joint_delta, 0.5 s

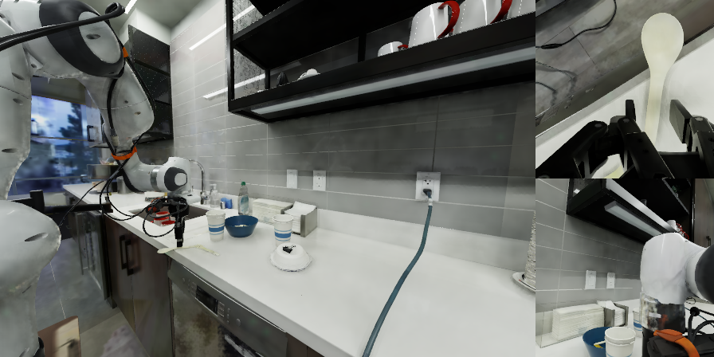R joints 29 6 8 -139 -1 143 65, 382 295 31, -3 -1 -100, 45 89 -2, 36. Camera 111 -438 359, 74 67 -9, 67 -74 0

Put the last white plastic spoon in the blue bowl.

R504519497493482542532499
